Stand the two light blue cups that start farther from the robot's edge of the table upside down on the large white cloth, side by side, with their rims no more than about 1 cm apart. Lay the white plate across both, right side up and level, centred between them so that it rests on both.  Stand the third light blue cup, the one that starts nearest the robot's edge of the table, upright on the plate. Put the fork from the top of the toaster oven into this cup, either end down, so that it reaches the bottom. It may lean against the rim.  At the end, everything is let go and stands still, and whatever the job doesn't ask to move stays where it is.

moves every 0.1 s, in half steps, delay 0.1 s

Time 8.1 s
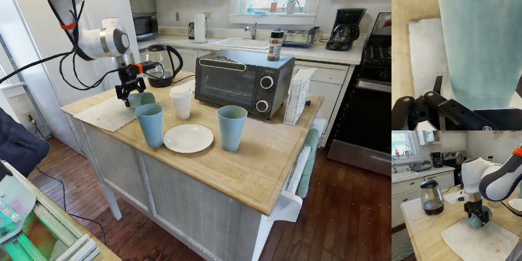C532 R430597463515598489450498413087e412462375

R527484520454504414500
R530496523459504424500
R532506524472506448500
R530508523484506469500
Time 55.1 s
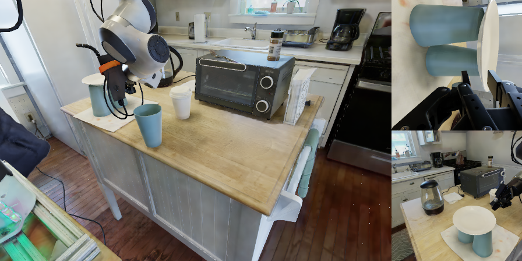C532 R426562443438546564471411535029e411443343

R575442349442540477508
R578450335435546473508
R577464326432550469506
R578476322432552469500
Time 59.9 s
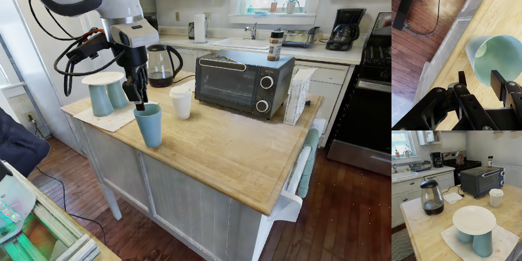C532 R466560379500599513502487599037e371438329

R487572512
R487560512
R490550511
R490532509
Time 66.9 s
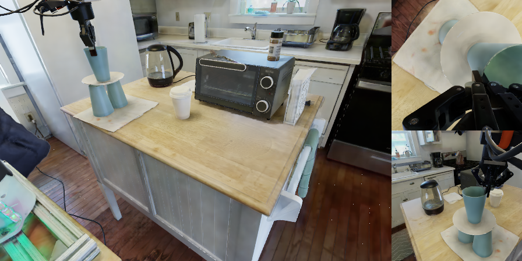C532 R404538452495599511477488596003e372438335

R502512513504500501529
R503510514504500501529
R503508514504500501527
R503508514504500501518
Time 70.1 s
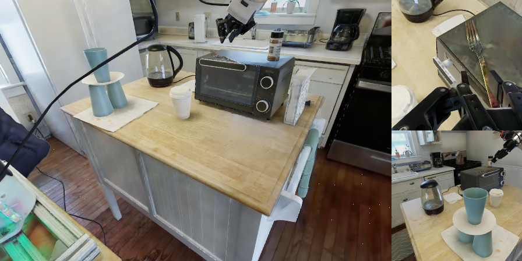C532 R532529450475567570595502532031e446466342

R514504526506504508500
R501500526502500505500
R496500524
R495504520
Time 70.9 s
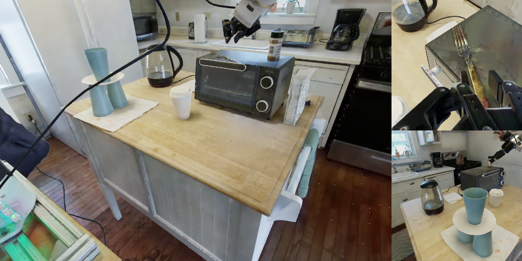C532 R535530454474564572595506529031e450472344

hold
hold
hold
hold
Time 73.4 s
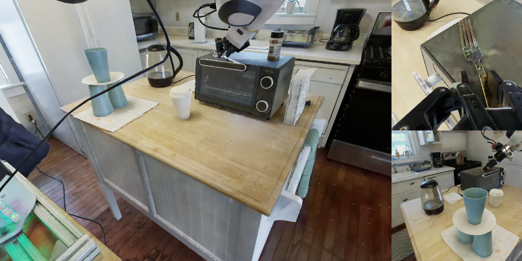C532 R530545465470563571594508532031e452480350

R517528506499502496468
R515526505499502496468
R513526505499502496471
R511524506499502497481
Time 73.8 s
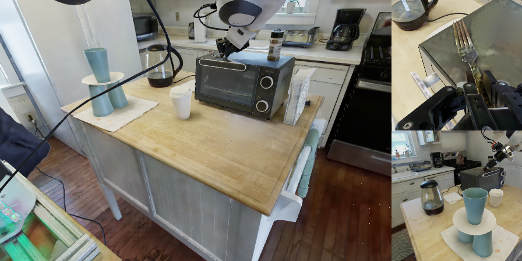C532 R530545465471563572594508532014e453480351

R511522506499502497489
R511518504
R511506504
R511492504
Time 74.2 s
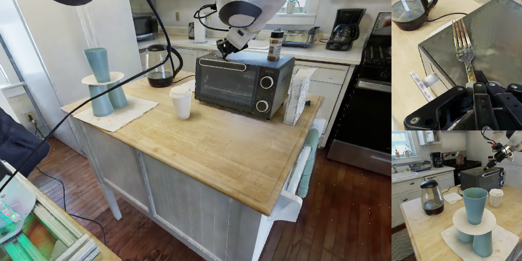C532 R530545466471563572594508532000e452480351

R501466503496500494500
R493442502493498491500
R465414498483496488500
R442394490473492482500
R407384482464490476500
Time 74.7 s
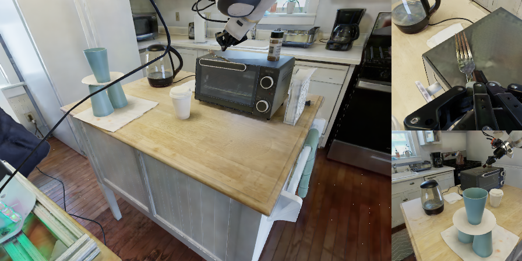C532 R529537467471565570594505534000e450476351

R380384474457488472500
R357396466451486470500
R347406460449486469500
R342418456450488467500
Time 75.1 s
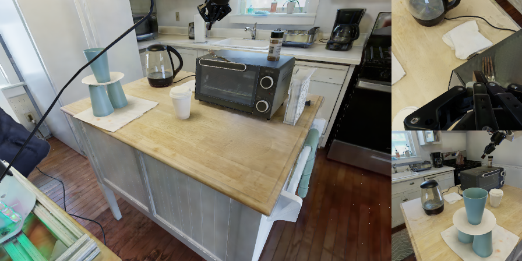C532 R512518468475580555591499542000e437462352

R340428454452488468500
R341436452453488466500
R341440452455488467500
R340446454455486467500
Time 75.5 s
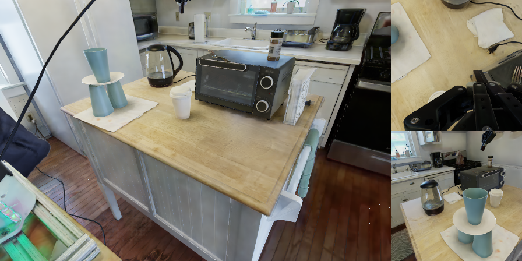C532 R486504466484593534586496550000e420449351

R341448458456486467500
R340452462457486466500
R339454468457486466500
R338462472459486466500
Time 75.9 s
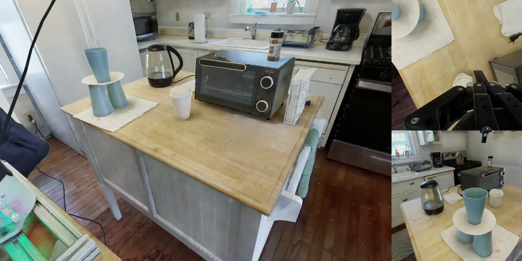C532 R460495462497599511581496559000e406443349

R341466475459484466500
R344474480461484467500
R346482485461484467500
R357502491465484468500
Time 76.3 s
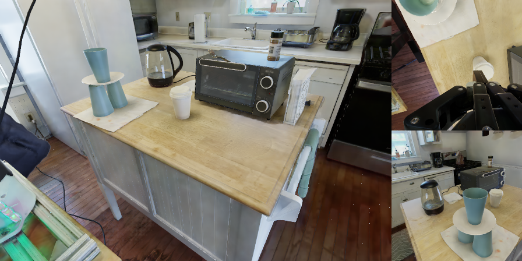C532 R432490457513599489574498567000e397442350

R368522500466486471500
R402544507474488478500
R430560513479492482500
R469560516487496489500
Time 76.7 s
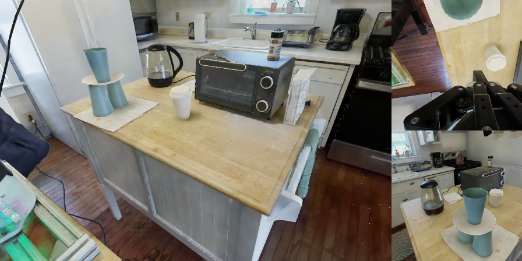C532 R410492454528592474568500573000e392443355

R491556514492498493500
R504538512
R507520511
R506508513
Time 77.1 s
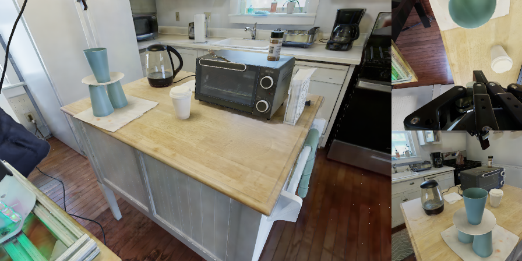C532 R407500454530590469568503573000e392445358

R504502512503498497500
R504502512503498497500
R504502512503498497500
R503502514
R502504513
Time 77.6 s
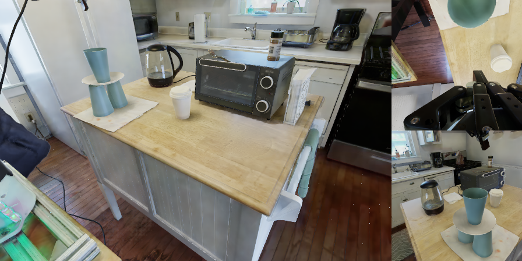C532 R407500454531590469568502574000e392445359

R500504511
R502504507
R501502503
hold
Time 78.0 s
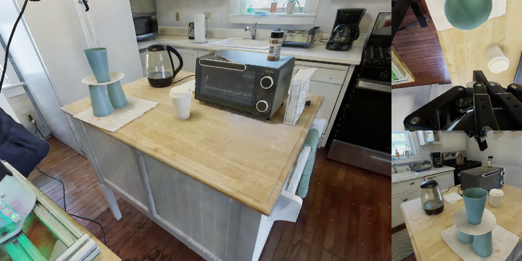C532 R407500456532590470567501574000e392445359

hold
hold
hold
R532500499
R567500496
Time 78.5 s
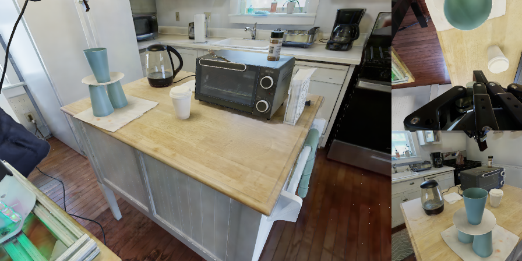C532 R408501456532590470567501574000e392445359

R615502492
R650506485
R672510481501496503532
R681514475503496503532
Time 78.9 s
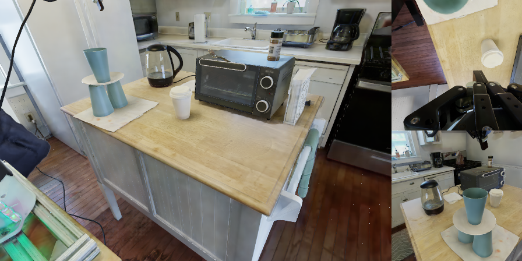C532 R424501456531590470569500573001e396445358

R680518471513500511529
R677518468520504516520
R672520466534508529512
R666520464544512537500
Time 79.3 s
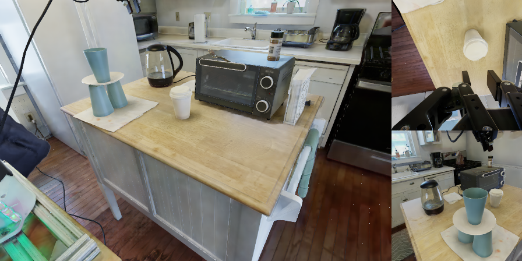C532 R453505455526594477571498571030e403445356

R663522465551516542500
R663524467555518543500
R659530472557518544500
R657534482559518544500
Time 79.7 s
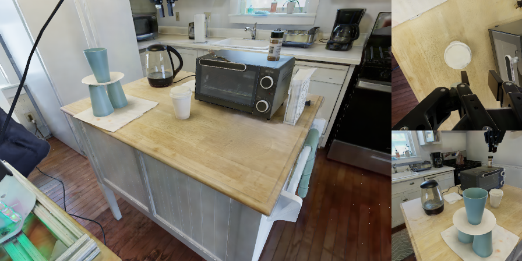C532 R481508450504600502578496562031e412446350

R660542491560518545500
R663546501560518545500
R666552517562518546500
R666556528562518546500
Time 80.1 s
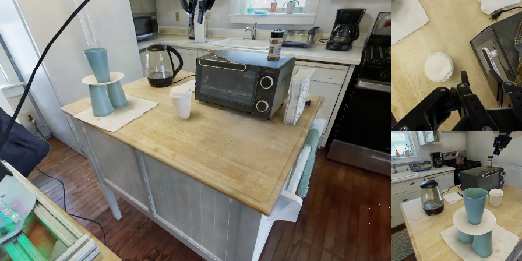C532 R506515446483593532586498551031e425451347

R647564546559516542500
R628570558554514540500
R579570575544508533500
R544564586534504525500
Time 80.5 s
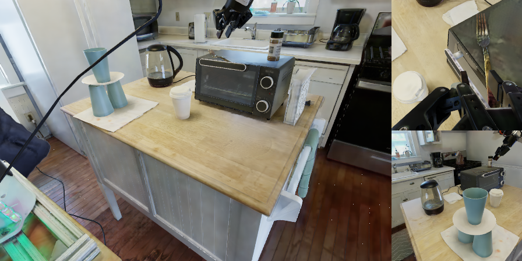C532 R529527448471575560591504540031e444466347

R507550587522500514500
R487538584514498507500
R480526574508498501500
R477520564
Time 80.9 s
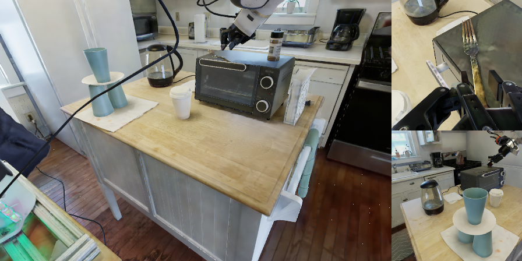C532 R531537458465565568592508539031e452479350

R484510545
R492504529
R496498516
R498496512
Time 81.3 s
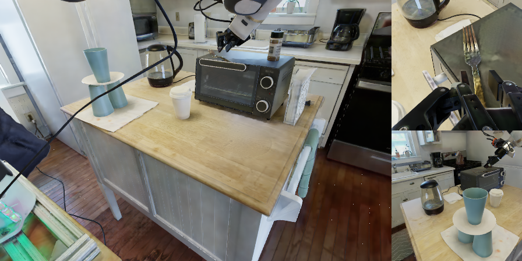C532 R529539463465565568592507540031e452480353

R498496512
R498498512
R499500510
R499502508
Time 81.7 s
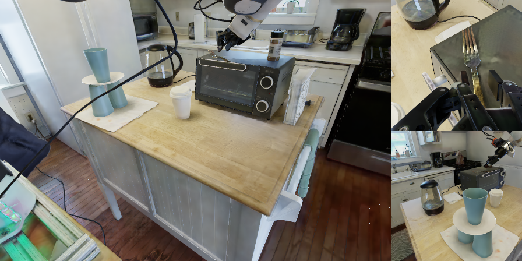C532 R529539464465564569592507539031e452480353

R499502504
hold
hold
hold
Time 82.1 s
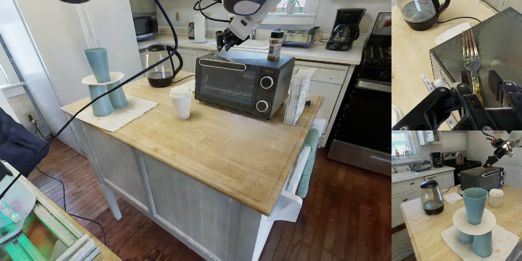C532 R529539465465564569591507540031e452481354

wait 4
R498506499
R497512501499496502500
R499518502
R499522504499494502500
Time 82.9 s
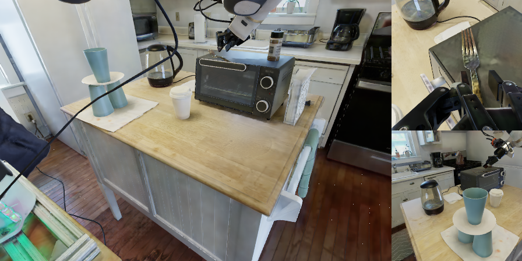C532 R529540465465564569591507540031e452481354

R499522502499494502500
R498520499499492502500
R499520497497492501500
R499518496498492499500
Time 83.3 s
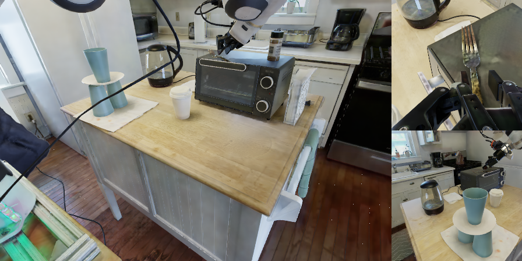C532 R529542466464563569591507542031e453484355

R499520496498494499500
R499522496
R498522495
R498522493
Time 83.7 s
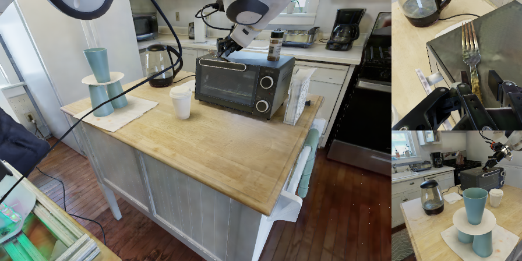C532 R529545466463563568590507543031e454487356

R498522493
R500520494
R499522496
R499522496
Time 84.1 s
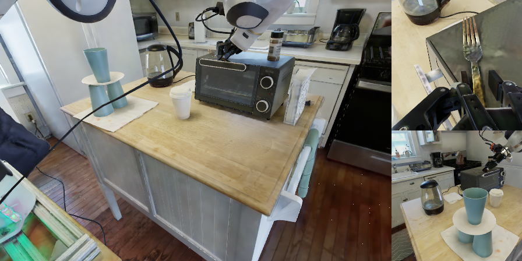C532 R529547466462563568590507544031e454487356

R499524496
R499530496
R499536496
R499538496
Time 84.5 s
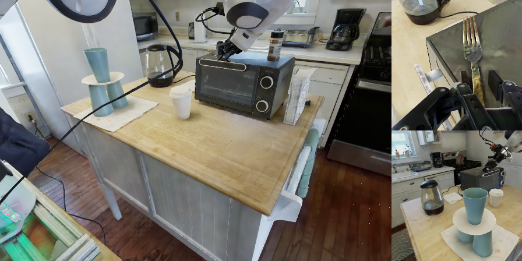C532 R529547466462563568590506544031e454488356

R499538496
R500500500500500500500
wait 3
R500502500500500500468
R500502500500500500468
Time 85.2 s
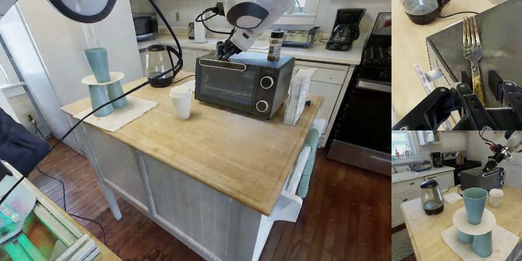C532 R529547466462563568589506544030e454488356

R500502500500500500471
R500504500500500500481
R500504500500500500489
R500504500500500500489
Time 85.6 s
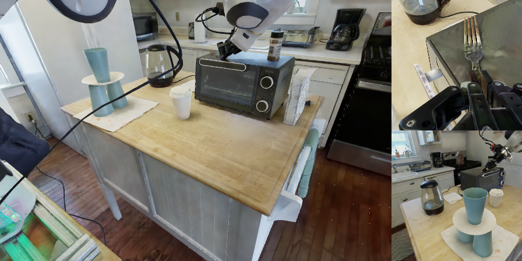C532 R529547466462563568589506544011e454488356

R500504500500500500489
R500504500
R501504498
R501504498
R501504498
R501504498
R501504498
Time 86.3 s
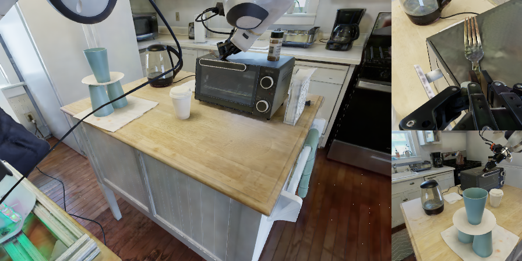C532 R529547466462562568589506544011e454488356

R501504498
R501504498
R501504498
R501504498
R501504498
R501504498
R501504498
R501504498
R501492498
R500480500
R489456500
R478430501
R451396500
R425368496
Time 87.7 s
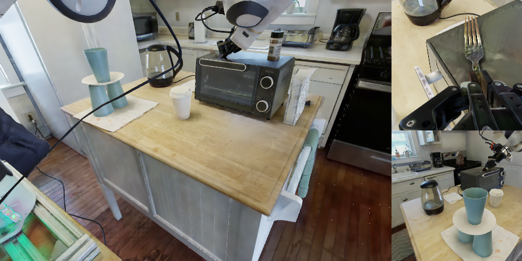C532 R528545467462563568589505545011e453486355

R389354490
R362348482
R339358474493502502490
R327372466488502498490
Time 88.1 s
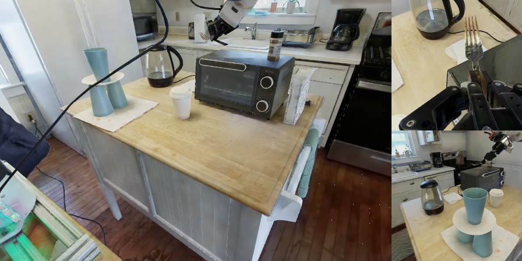C532 R517527469462563568589503546011e445471352

R319386461476502489490
R315396459467500484490
R313408459454498473490
R315412459448496467490
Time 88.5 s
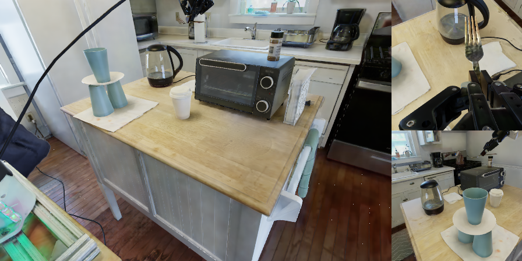C532 R493511467464572559587503549011e427453348

R315418459444496461490
R317422460444494461490
R318428456443494463490
R323434454443494463490
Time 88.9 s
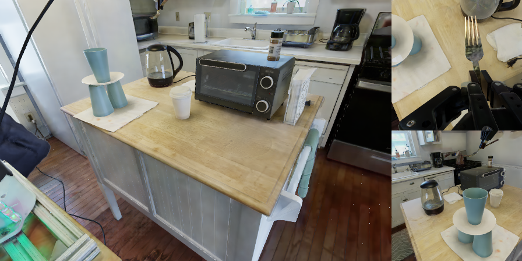C532 R466501465480592534584498554011e409443345

R327442455443496463490
R330444458443496463490
R331454463443496463490
R333462468443494463490
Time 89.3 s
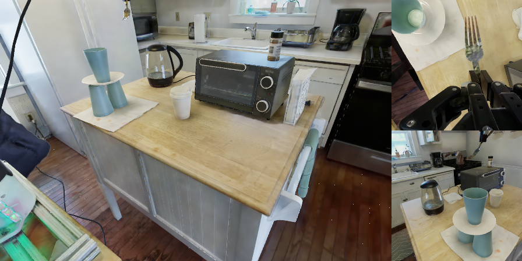C532 R439494460501600504580497560011e398440346

R349486476446496466490
R363508485449496469490
R399532492459500477490
R425548495466502483490
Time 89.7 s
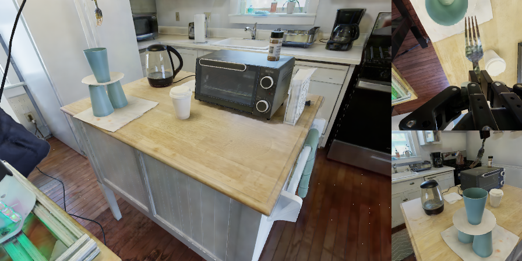C532 R414494456524595479575496567011e394443353

R460546494477506494490
R481536493485506499490
R494512492493508502490
R498492487495508502490
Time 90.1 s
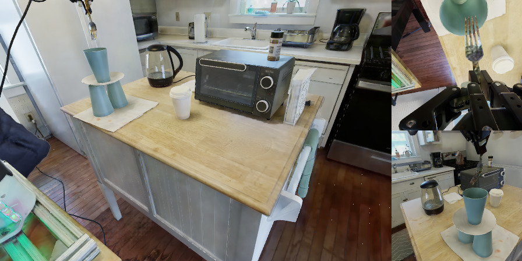C532 R407503457530590469574499568011e394446361

R497482486497506501490
R495478485497506501490
R495478485497506501490
R495478485497506501490
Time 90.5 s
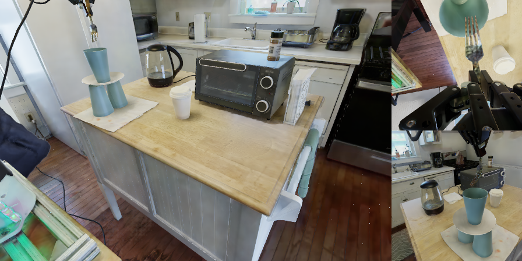C532 R407504457530590468574499567011e394447362

R494482487
R493488491
R492494493
R493498495
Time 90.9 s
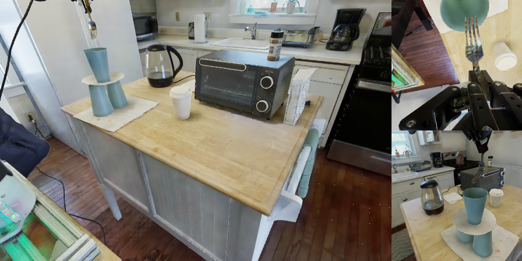C532 R408502456529590467575500566011e394447362

R496502499
hold
hold
hold
